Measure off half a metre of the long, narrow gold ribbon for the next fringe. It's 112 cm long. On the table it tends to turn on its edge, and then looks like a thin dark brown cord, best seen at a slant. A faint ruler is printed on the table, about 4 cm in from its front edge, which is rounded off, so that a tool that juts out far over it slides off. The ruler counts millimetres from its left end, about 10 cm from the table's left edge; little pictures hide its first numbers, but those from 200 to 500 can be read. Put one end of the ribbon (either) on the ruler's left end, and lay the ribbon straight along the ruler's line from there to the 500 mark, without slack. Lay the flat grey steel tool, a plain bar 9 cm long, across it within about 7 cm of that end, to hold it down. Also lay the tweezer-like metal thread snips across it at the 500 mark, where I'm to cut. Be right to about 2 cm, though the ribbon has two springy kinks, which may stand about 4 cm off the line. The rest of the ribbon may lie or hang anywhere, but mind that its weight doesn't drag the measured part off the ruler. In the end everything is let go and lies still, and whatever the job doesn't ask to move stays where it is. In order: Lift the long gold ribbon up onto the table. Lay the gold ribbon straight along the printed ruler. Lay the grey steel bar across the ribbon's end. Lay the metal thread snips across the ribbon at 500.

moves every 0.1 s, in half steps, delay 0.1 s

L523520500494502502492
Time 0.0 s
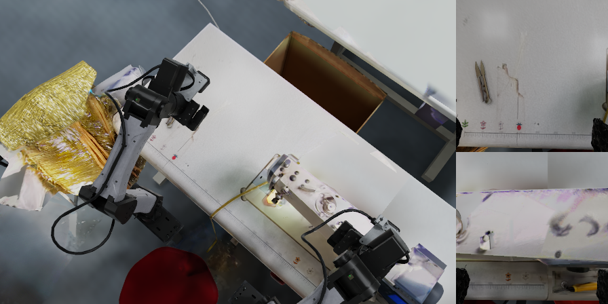C573 R578758274532587537575501434094 L474761365533588533574498433094

L547538501489504506492
L565556505485504507500
L549544507488500504500
L546542510491498505492
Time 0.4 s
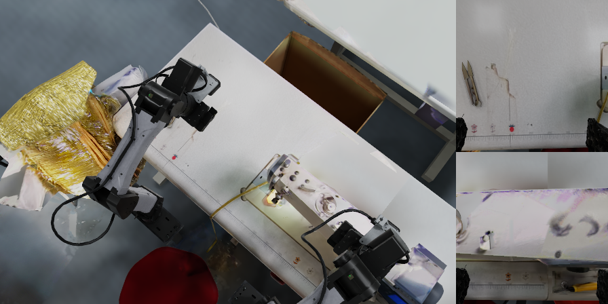C573 R578758274532587537575501434094 L482768365532592525571495430085

L552540507491498505492
L567552503487500506500
L549544504489498506500
L546544507489498506492
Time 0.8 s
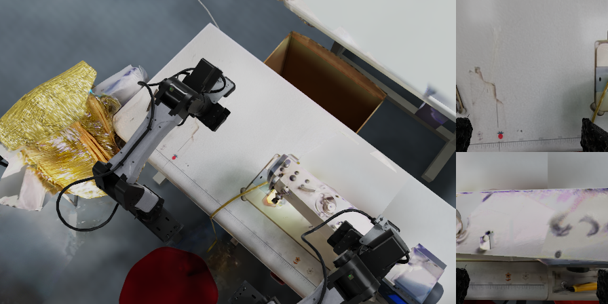C573 R578758274532587537575501434094 L491775366529594518570492429077

L551544506489498506492
L565554505487500506500
L551540503491500505500
L552534505491500502492
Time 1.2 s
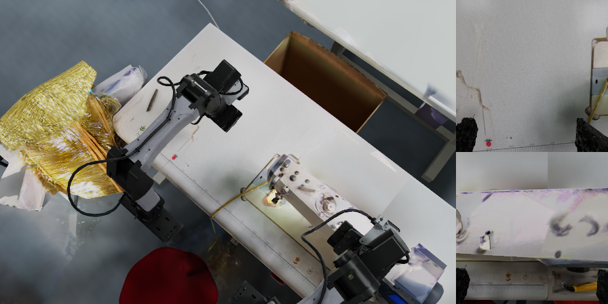C573 R578758274532587537575501434094 L498784366525596511569490428072

L558530505491500502492
L572540504488502504500
L557528504491500502500
L555528502491500502492
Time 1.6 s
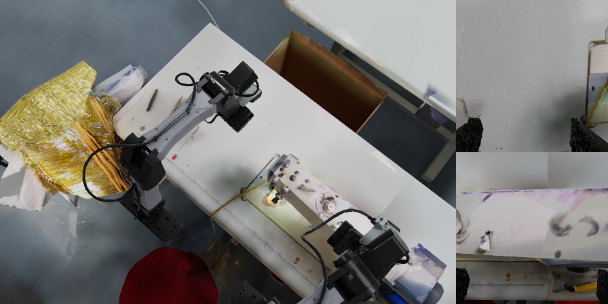C573 R578758274532587537575501434094 L507791367521598505568489427064

L558526502488500502492
L575538502486502501500
L556532494487502503500
L553536486484502502492
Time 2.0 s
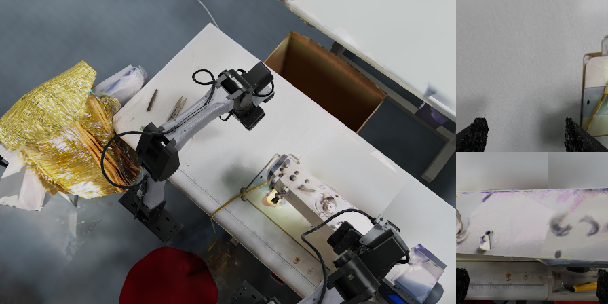C573 R578758274532587537575501434094 L515798369518598501567488427057

L560532486483502501492
L570536485481502502500
L569548471478504507493
L565554459475504510493
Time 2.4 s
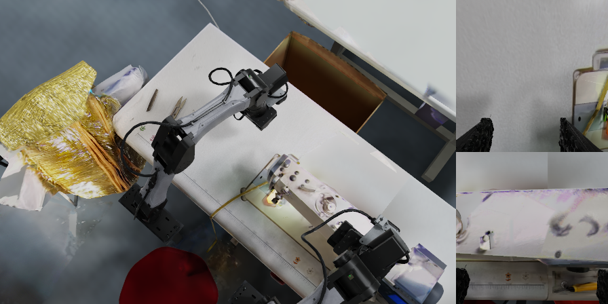C573 R578758274532587537575501434094 L525804370518598497566485426046

L551544455476502511500
L546542446477502510493
L542542436479500512493
L532536441480500511500
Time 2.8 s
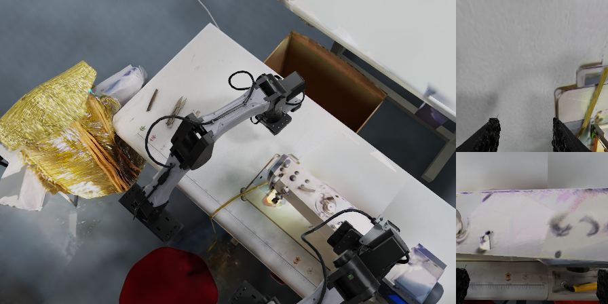C573 R578758274532587537575501434094 L536813365515598489564482425036

L533538435480500513493
L530538435480500513494
L526536436480500513500
L512526447483498514500
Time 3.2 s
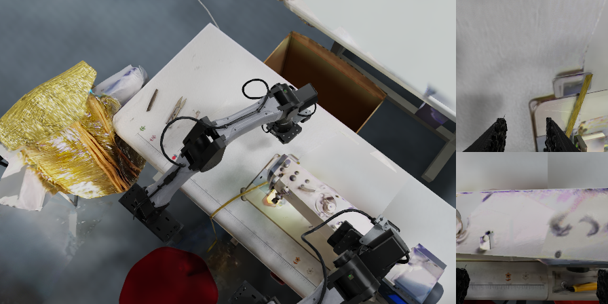C573 R578758274532587537575501434094 L543819358512598485563481425030

L506520452484498512493
L505516458486498511493
L505516458486498511500
L504518456486498511500
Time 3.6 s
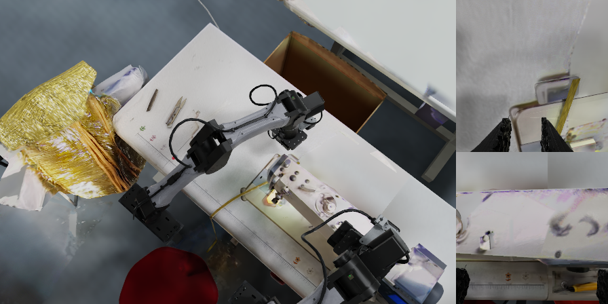C573 R578758274532587537575501434094 L545821356511598483563480425024

L499518457484498512500
L499516460486498511500
L499514463486498511500
L497514464486500511500
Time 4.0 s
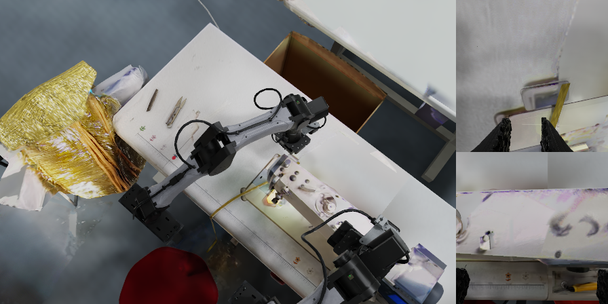C573 R578758274532587537575501434094 L548823353509598481563480425024

L499512463486500511500
L494510467489500512500
L488508469489498512500
L485506471489498512500
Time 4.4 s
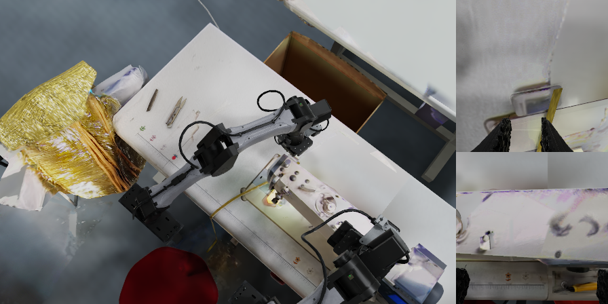C573 R578758274532587537575501434094 L549824352509598481563479425024

L484504474489498512500
L486504476489498512500
L486504476489500512500
L487506477489500509500
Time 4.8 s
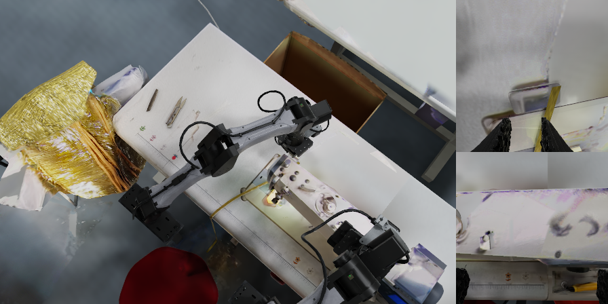C573 R578758274532587537575501434094 L549824351507598479564479426024

L488504482492500506500
L491502489495500504500
L493502495
L493502498
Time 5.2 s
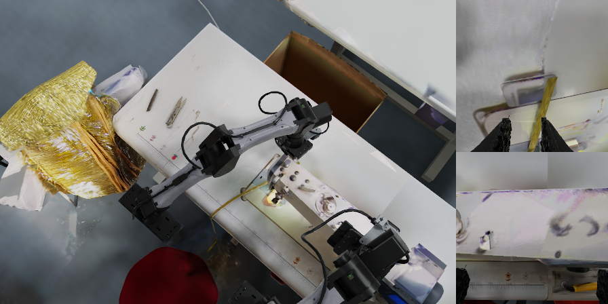C573 R578758274532587537575501434094 L548824349505597476564478426024

L497502500
L497502500
hold
hold
hold
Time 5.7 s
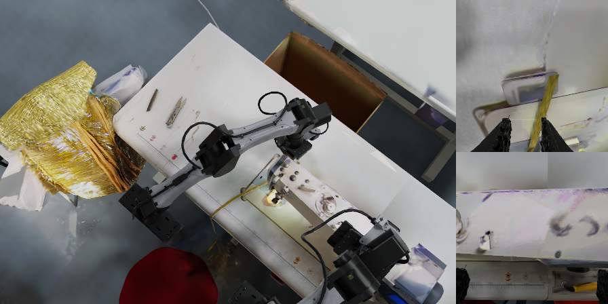C573 R578758274532587537575501434094 L547825348504597475564479427024

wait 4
L502498503
L503506485507490505500
L504514469509482511500
L506510472510484510500
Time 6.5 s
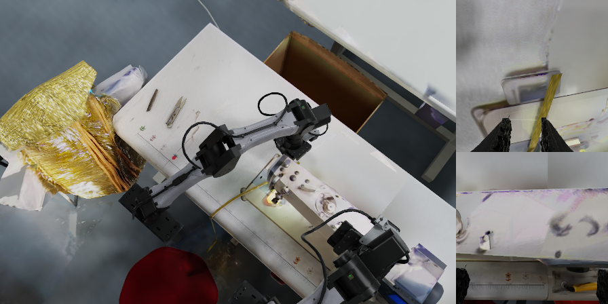C573 R578758274532587537575501434094 L546828344500597474568481429024

L513502477515482506500
L513502490517480502500
L508502501515482503500
L510496510513488500500
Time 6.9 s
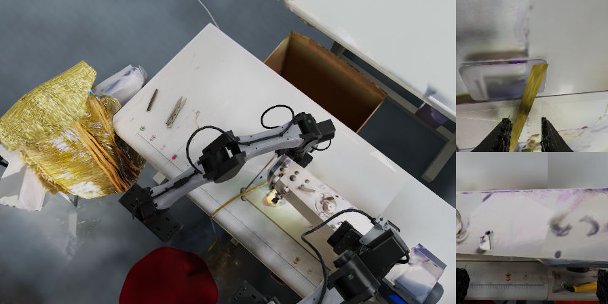C573 R578758274532587537575501434094 L546831339495597476574487434024

L515492516512492498500
L514498517510496500500
L512504516507498502500
L507510512507498505500
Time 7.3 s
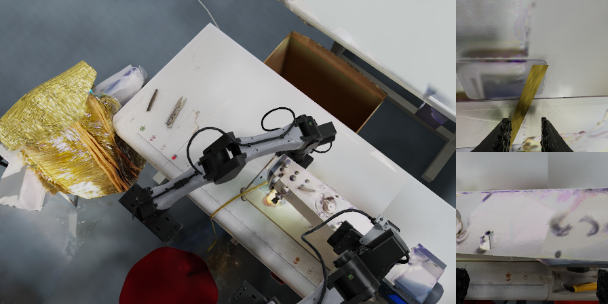C573 R578758274532587537575501434094 L548830339498597478575487435024

L497522510505498509500
L492526506505500509500
L495522507505500506500
L495518507505500506500
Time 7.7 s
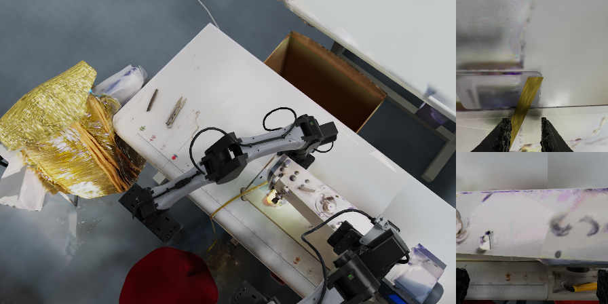C573 R578758274532587537575501434094 L548831339497597477575487436024

L495518507505500506500
L496518508505500506500
L496518508505500506500
L496518508505500506476
L495518507505500506476
L498516504502500503493
L500516503
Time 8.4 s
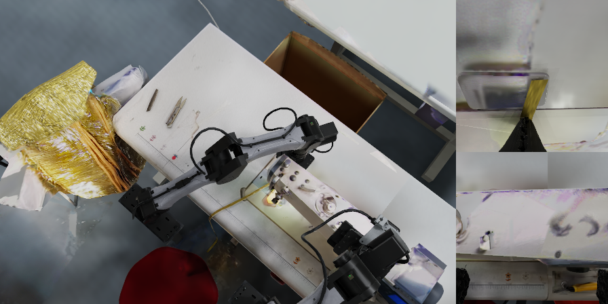C573 R578758274532587537575501434094 L548832340495598479576490436001

L500516503
L500514503
L500514503
L500514503
